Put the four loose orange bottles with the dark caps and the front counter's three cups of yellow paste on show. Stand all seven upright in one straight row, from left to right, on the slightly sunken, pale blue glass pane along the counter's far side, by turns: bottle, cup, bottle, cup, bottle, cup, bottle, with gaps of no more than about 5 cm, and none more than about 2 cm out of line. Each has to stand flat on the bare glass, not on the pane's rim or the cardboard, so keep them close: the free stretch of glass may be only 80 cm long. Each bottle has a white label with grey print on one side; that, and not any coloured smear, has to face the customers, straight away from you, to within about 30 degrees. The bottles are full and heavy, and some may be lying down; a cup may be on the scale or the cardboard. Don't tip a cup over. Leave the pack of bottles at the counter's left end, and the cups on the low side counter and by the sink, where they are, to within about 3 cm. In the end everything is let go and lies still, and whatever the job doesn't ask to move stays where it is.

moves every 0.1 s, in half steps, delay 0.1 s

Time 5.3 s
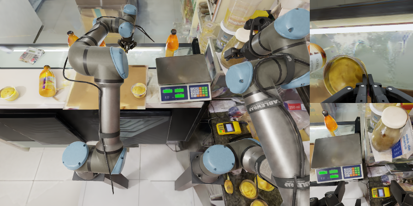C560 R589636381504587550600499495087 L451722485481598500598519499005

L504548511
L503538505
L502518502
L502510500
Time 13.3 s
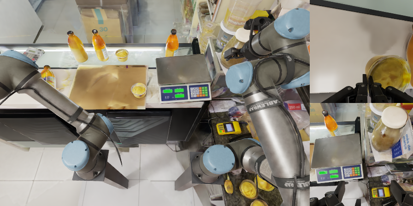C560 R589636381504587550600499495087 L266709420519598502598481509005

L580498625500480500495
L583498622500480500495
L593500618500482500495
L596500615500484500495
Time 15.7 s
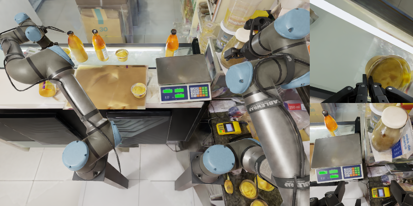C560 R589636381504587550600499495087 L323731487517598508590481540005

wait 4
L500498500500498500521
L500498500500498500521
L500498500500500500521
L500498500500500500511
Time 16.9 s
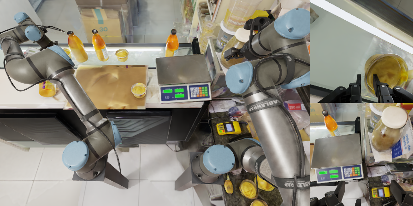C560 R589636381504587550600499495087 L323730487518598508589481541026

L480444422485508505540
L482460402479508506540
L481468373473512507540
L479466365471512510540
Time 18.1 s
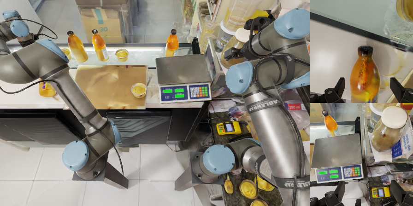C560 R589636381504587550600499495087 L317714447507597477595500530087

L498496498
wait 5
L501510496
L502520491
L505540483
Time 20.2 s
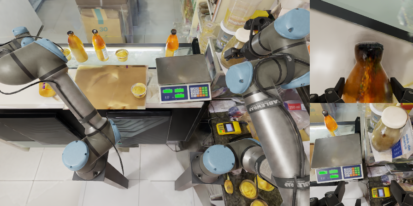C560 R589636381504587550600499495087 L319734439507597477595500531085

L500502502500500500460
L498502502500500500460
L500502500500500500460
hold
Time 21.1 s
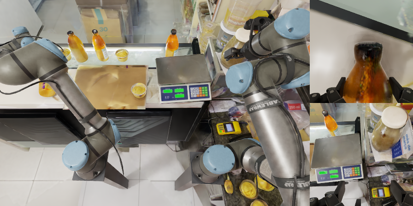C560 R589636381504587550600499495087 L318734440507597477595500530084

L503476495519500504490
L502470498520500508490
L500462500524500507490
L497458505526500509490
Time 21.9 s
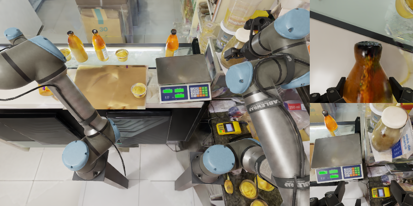C560 R589636381504587550600499495087 L318723441497600507595500531083

L493448516537500511490
L496448513539500513490
L500450498541500512490
L506452487542500514490
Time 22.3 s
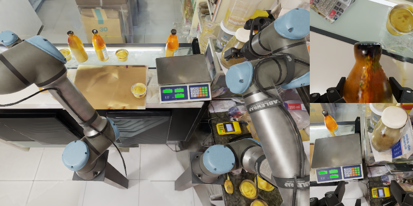C560 R589636381504587550600499495087 L317715443490595530595500531083

L508454470540500515490
L511456463542500514490
L511466465533500510490
L509474472526500507490
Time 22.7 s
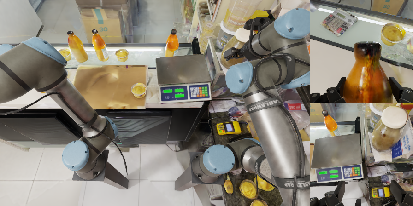C560 R589636381504587550600499495087 L319708438483583553595500531083

L506486487513500504490
L501490494507500503490
L500496500
L500496500
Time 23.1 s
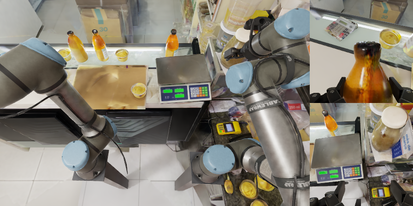C560 R589636381504587550600499495087 L320705435481578560595500531083

L500496500
L500496500
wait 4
L504492489507500503490
L507486476515500505490
L514480456526500509490
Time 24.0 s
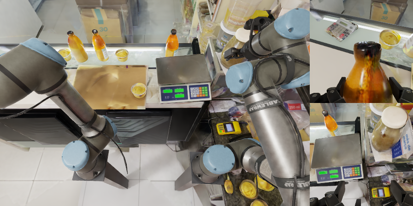C560 R589636381504587550600499495087 L320704434480576562595500531083

L516478448535500511490
L519480441537500511490
L517482444537500511490
L516488448533500510490
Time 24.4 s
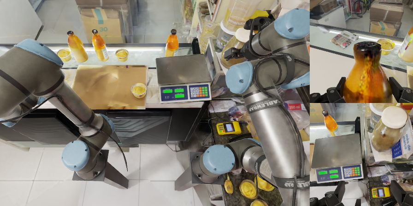C560 R589636381504587550600499495087 L323701426476562574595501531083

L515492452533500510490
L514496458530500508490
L513498461528500509490
L511500465526500507490
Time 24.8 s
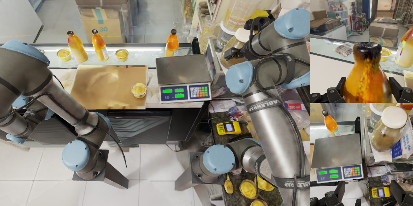C560 R589636381504587550600499495087 L326698417472544586595500531083

L510502467524500506490
L509504472519500504490
L509504474517500505490
L505504485511500502490
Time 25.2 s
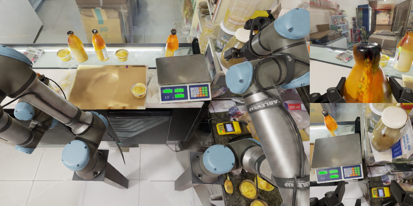C560 R589636381504587550600499495087 L328698411470529591595500531083

L503504493
hold
hold
L500502502500500500514
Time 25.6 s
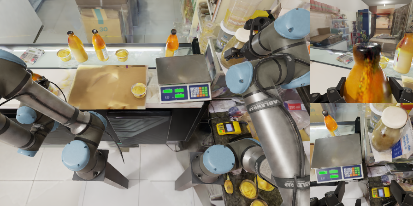C560 R589636381504587550600499495087 L328698409470524592595500531083

L500502502500500500505
L500502500500500500505
hold
L502492491
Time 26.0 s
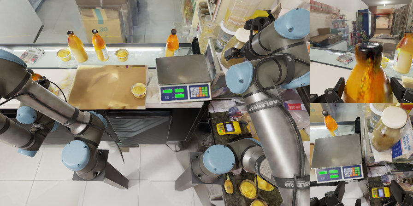C560 R589636381504587550600499495087 L328698409470524592595500531087

L505484483
L509462465
L513448455
L515444452
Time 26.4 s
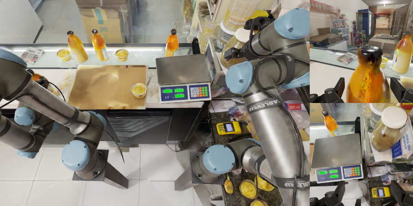C560 R589636381504587550600499495087 L330694405470524592595500531087

L514450458500502500500
L509462472500506500500
L506468478500510502500
L502482491500508502500
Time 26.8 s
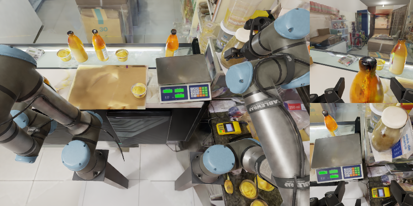C560 R589636381504587550600499495087 L332686399472524593596500529087

L501490496
hold
hold
hold
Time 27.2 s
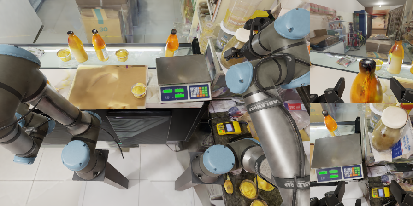C560 R589636381504587550600499495087 L332684398474524594596500526087

L498506511
L496516519
L492538540500502500500
L489550555
L489560555
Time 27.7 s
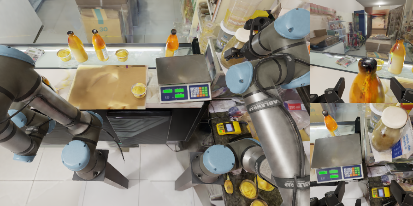C560 R589636381504587550600499495087 L331688402475524594597501526087

L491560545
L495550527
L498538519
L499520506
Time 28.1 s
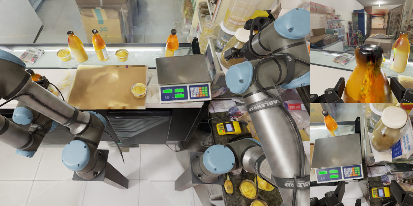C560 R589636381504587550600499495087 L329698410475524594597501526087

L498510502
L500502500500502498460
L500502502500502498460
L500502500500502500460
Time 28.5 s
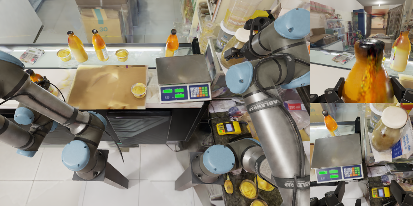C560 R589636381504587550600499495087 L329700410475524594597500525087

L500502500500500500460
L500502500500500500460
L500502500500500500460
hold
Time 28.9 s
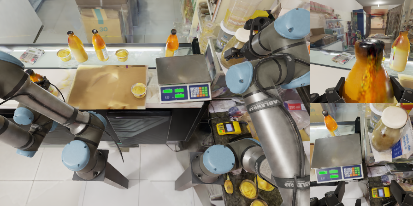C560 R589636381504587550600499495087 L329700410476524594597500525085

hold
hold
hold
L500488500
L498474502
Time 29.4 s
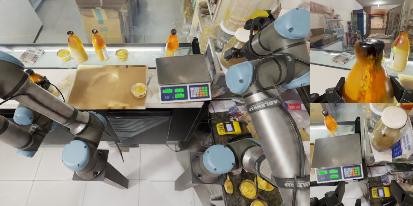C560 R589636381504587550600499495087 L329700410476524594597500525085

L493462524500488500490
L486460544500478500490
L478474574500466500490
L473488589500464502490
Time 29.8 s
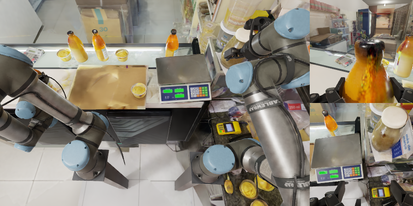C560 R589636381504587550600499495087 L327694415467525591594500534085

L468484615500464502490
L464472625500468502490
L460458635502472500490
L460458636502474500490
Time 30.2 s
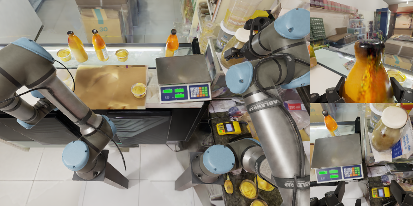C560 R589636381504587550600499495087 L321691436448525582584500554085

L460456635500476500490
L461456634500476502490
L461456634500474502490
L461458634502474502490
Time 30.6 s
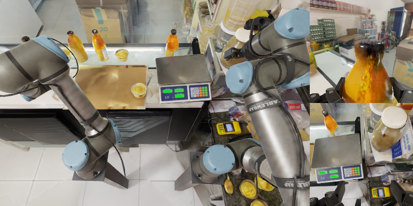C560 R589636381504587550600499495087 L313683461435525572575500567085

L460464635500474500490
L460472635500474500490
L467518619500478500490
L471558602502480502490
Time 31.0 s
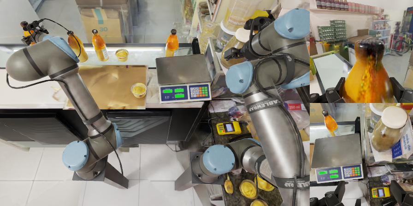C560 R589636381504587550600499495087 L305678485424525560562500578085

L482592561502488500490
L492588532
L499568506
L499544504
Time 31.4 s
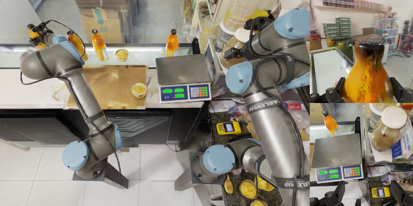C560 R589636381504587550600499495087 L302693495420525555557500583085

L500518502
L500504502
L500494502
L500494502
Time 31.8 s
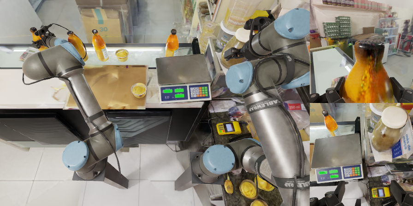C560 R589636381504587550600499495087 L302698496420525555557500582085

L500494502
L500496502
L500496502
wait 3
L500508500
L502516500
L502524500
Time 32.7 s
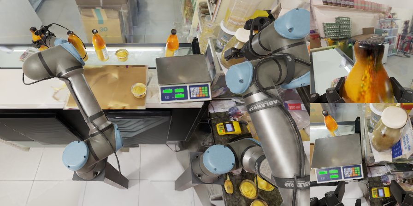C560 R589636381504587550600499495087 L302698496420524555557500582085

L500524500
L500518498
L500506500
L500500498
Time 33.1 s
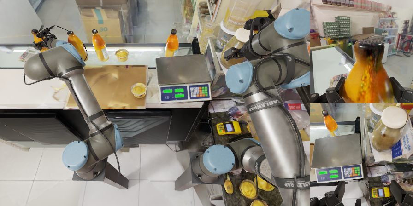C560 R589636381504587550600499495087 L302701496420524555557500582085

hold
hold
L500500498498500500514
hold
hold
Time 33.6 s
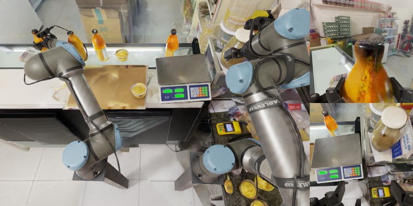C560 R589636381504587550600499495087 L303702496420524555557500582085

hold
L507490495
L514482489
L535464473
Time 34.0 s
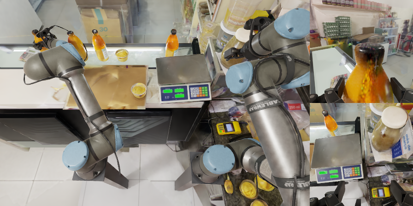C560 R589636381504587550600499495087 L303700495420524555557500582087

L551452461
L576454432500504502500
L588466411502508502500
L599494391500512502500
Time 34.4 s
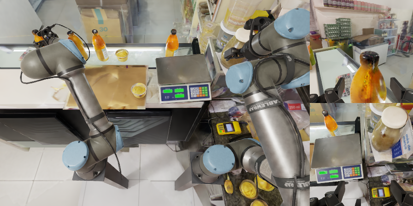C560 R589636381504587550600499495087 L313693486421524556558500582087

L598510387500512502500
L611520404500514502500
L626514424500516500500
L642506476500518500500
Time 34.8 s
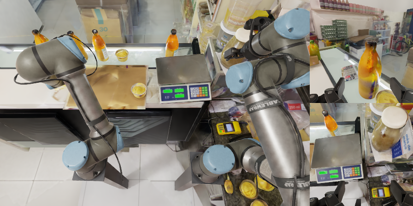C560 R589636381504587550600499495087 L332693467425522562564500577087

L645498512498518498500
L641490551498518498500
L631488562498516498500
L608486562500514498500
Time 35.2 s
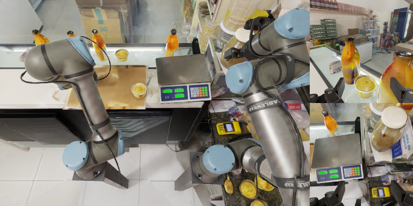C560 R589636381504587550600499495087 L355693468432523569571500570087

L592490553498510498500
L560502533498508498500
L541504522
L514510509
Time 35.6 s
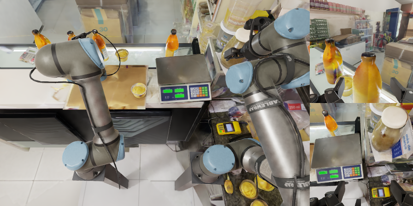C560 R589636381504587550600499495087 L373690478437524574576500565087

L509508506
L500508502
L500508502
L500508502
L500506502
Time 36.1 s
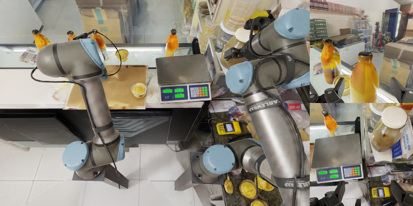C560 R589636381504587550600499495087 L374691479438524575577500564087

L500506500
hold
hold
hold
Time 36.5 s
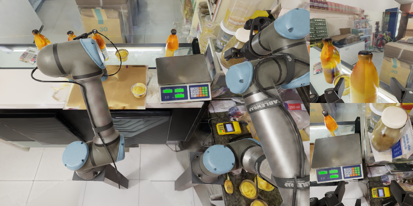C560 R589636381504587550600499495087 L374691479438524575577500564087

hold
L493502507
L487506515
L468512535500498500500
L456516547
L445522560500496500500
L443528562498496500500
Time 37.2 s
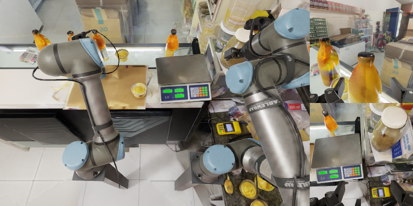C560 R589636381504587550600499495087 L369694486437524574576500565087

L453538550
L466542535
L482538520
L487530515
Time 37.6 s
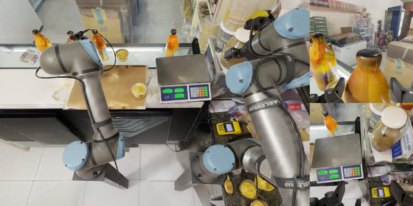C560 R589636381504587550600499495087 L362699493436525573575500566087

L493516505
L496508503
L500502500500498500460
L500502500500498500460
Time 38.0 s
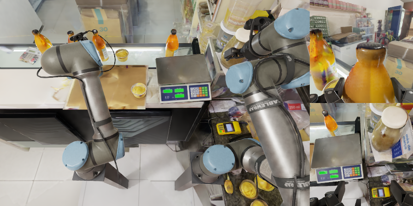C560 R589636381504587550600499495087 L360703495436524573575500566087

L500500500500498500460
L500500500500500500460
L500500500500500500460
L500500500500500500460
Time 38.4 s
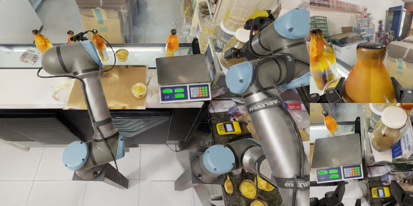C560 R589636381504587550600499495087 L360703495435524572575500567085

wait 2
L500486500
L500474500
L500440500
L500408500
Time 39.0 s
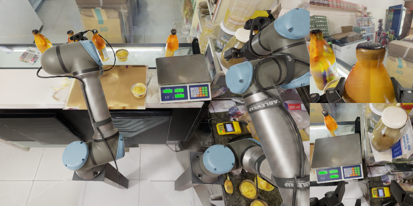C560 R589636381504587550600499495087 L360702495435525572575501567084

L500372500
L500356500
L502342498
L500338500
